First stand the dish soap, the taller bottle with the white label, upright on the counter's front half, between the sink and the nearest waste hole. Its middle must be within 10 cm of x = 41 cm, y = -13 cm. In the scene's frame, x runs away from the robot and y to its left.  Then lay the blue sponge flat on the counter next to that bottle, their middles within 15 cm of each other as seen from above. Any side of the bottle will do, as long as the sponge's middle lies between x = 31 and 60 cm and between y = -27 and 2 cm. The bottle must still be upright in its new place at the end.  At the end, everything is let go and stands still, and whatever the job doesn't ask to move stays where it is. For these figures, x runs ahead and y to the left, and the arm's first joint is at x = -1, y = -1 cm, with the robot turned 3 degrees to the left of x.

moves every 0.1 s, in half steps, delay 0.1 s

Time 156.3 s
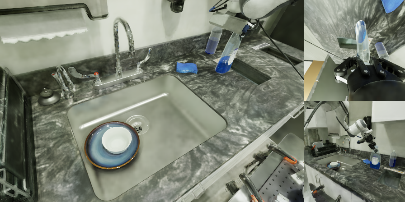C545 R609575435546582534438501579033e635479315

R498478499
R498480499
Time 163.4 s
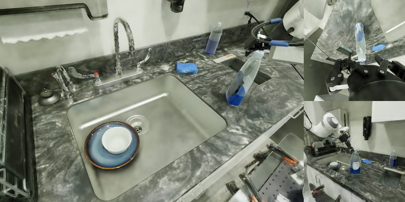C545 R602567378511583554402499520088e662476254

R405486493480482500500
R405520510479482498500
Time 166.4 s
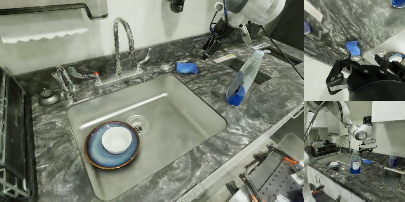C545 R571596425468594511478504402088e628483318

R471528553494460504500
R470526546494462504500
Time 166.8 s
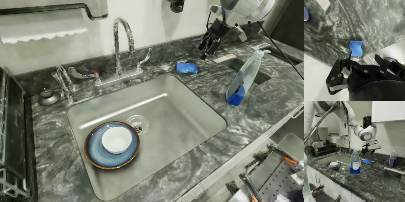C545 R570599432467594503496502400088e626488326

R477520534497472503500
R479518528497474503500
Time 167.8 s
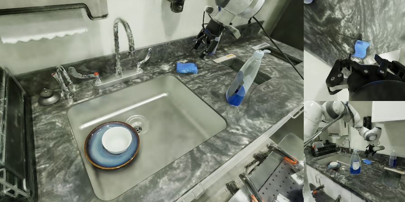C545 R569603439467594496514501401088e625497335

R485508500498490499500
R485508500497490501500
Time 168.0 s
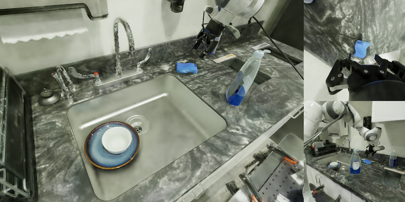C545 R569603439467594496515501401088e625497336

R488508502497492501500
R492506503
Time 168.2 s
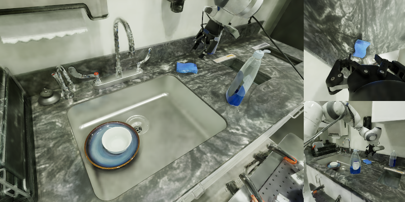C545 R568603439467594494517500401088e625498336

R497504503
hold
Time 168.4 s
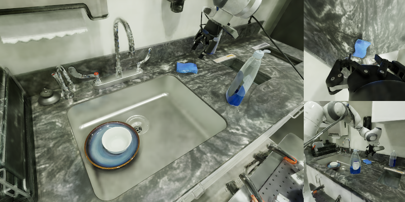C545 R567604439467594493518500402088e624499337

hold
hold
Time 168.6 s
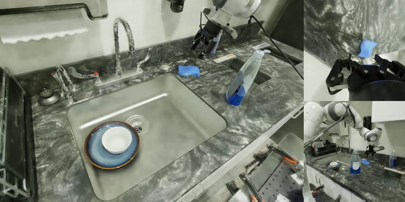C545 R567604440467594493519500402088e624499337

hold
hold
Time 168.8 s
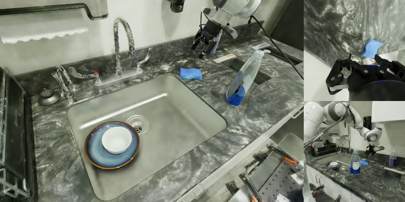C545 R567604440467594493519500402088e624499338

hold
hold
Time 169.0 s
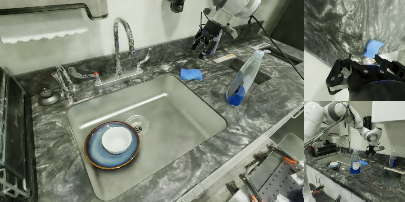C545 R567604440467594493519500402088e624499338

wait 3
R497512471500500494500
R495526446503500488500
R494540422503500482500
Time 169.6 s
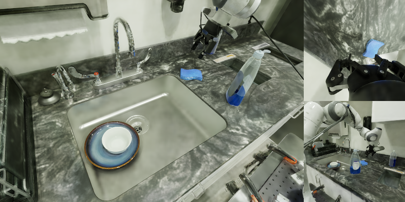C545 R567605439467594493519499402088e624499337

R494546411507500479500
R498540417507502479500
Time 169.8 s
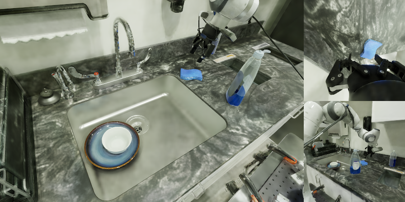C545 R566608434471595492521498402088e623498336

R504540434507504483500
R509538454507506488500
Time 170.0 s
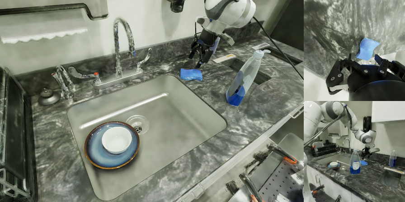C545 R564612428475596492522498403088e621496333

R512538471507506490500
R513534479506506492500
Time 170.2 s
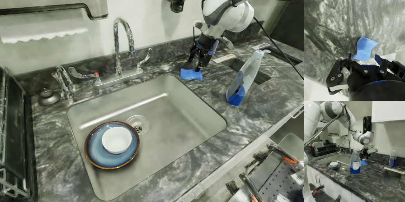C545 R563615424477597492523498403088e620496332

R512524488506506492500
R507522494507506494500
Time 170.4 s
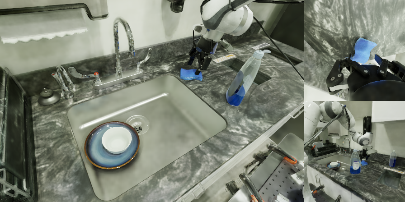C545 R564618422478597492523497403088e620496332

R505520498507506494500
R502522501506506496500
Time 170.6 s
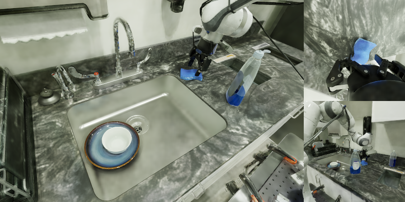C545 R564619422478597493522498403088e620496332

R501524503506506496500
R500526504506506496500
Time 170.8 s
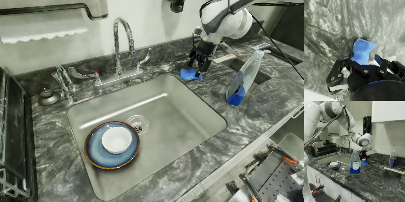C545 R564620421478597493522498403088e619496332

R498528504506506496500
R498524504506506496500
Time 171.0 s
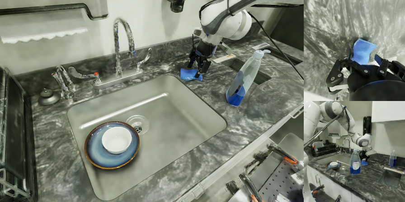C545 R564620421479597493522498403088e619496332

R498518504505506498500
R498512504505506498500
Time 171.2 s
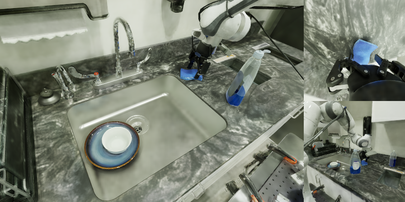C545 R564622421479598493522498403088e619497332

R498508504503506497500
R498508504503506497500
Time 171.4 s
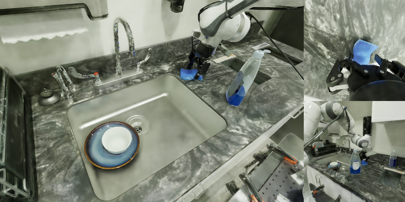C545 R564623421479598493522498403088e619497332

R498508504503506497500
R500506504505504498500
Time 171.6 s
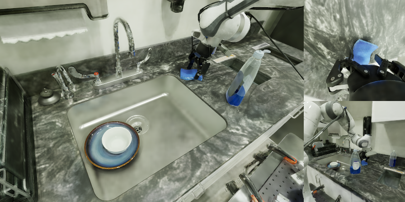C545 R564623421479598494521498402088e618497332

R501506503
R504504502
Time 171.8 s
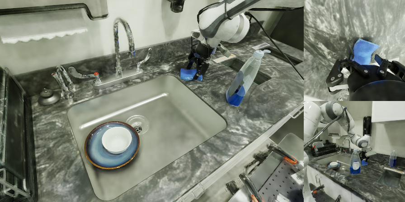C545 R563623422479598495520499402088e618497332

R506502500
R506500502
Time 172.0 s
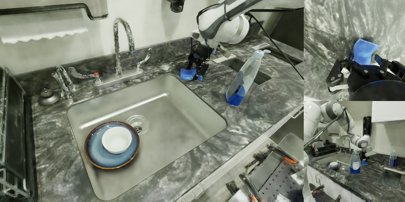C545 R563624422479598496520500402088e618497332

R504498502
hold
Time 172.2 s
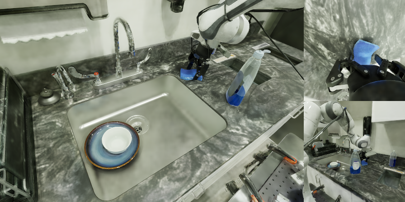C545 R563624422480598496520500402088e618497332

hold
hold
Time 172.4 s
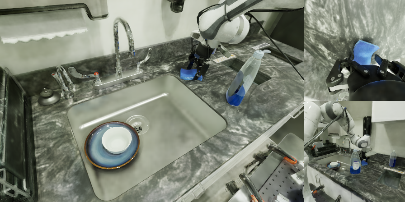C545 R564624422480598496520500402088e618497332

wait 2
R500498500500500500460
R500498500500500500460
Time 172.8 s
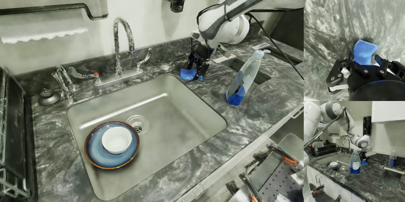C545 R564624422480598496520500402088e618497332

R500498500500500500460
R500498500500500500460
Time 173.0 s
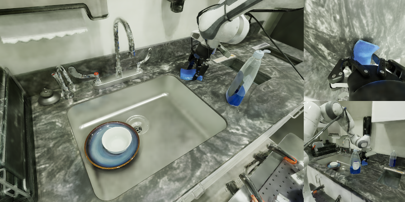C545 R564624422480598496520500402071e618497332

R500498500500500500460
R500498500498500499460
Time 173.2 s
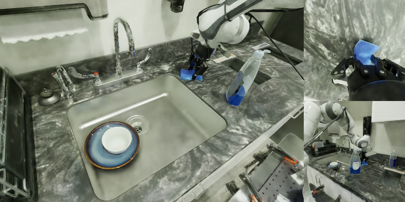C545 R564624422480598496520500402054e618497332

R501500498498500499460
R501500498498500499460
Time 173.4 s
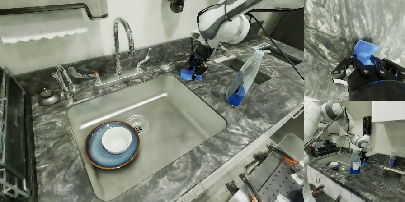C545 R564624422480598496520500402053e618497332

R501498498498500499460
R501498498
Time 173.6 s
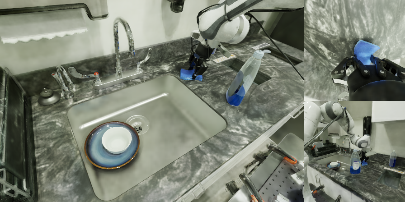C545 R564624422480598496520500402053e618497332

R501498498
R501498498
R499498497
R498484499
R498468499
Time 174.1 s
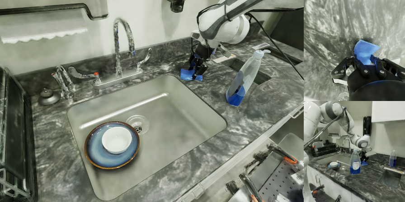C545 R564623422481598496520500402053e618497332

R497450501
R497436501
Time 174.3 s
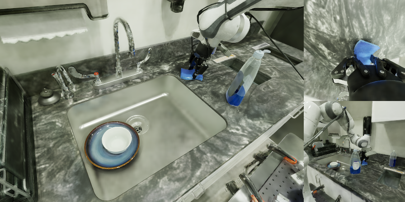C545 R564623422481598495520499402053e618497332

R497450501
R498468499
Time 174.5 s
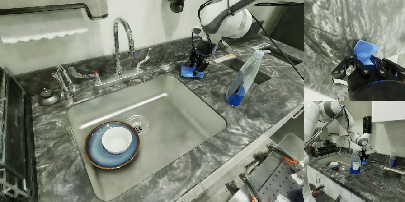C545 R564619422481598495520499402053e619495331

R500488500
R501498498
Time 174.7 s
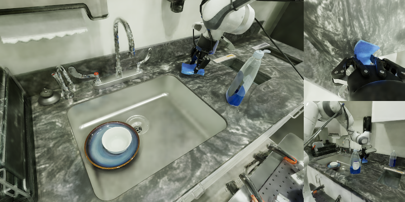C545 R564615422480598495520499402053e620493329

R501502498
hold
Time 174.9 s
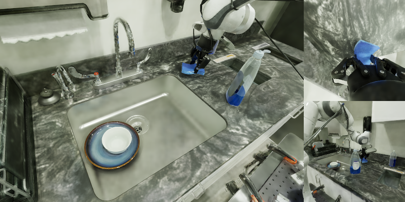C545 R564614422481598495520499402053e620493329

R511502494499490502490
R524502490499480502490
R543500486501464503490
R558498481501454503490
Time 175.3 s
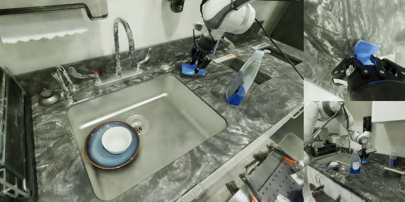C545 R564615421481598495522499402053e620493329

R567496474501446503490
R569492471500444504490
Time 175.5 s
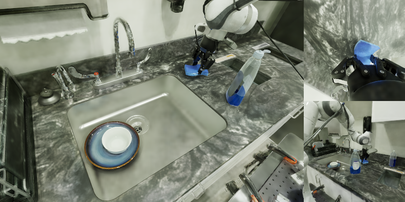C545 R569615421483598492534499406053e621493330

R569490466500442504490
R569490464500442504490
